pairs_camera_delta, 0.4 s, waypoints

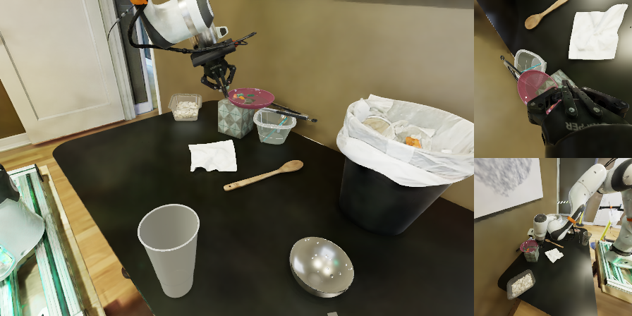R -40 -230 887, 33 75 58, -93 36 7, 3. Camera 497, 5 -83 -56

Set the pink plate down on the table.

position x=-4 y=-31 z=+41 rotation rx=+0.2 ry=-10.5 rz=-5.2 grip=+27
